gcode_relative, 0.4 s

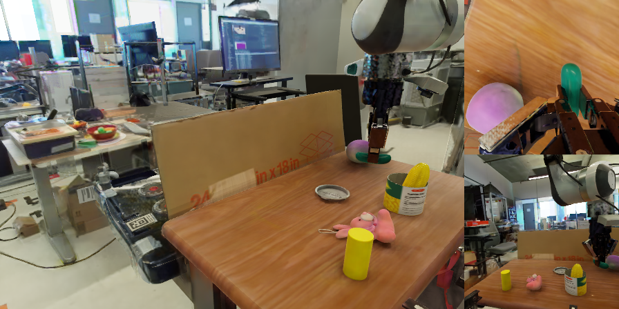R 596 -200 50, 0 1 -100, -53 85 1, 18. Camera 264 424 285, 77 -55 -33, -59 -81 -2

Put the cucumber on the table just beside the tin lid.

G91 G1 X-0.3 Y40.9 Z0.2 A0.2 B-0.2 C-11.4 S0.0
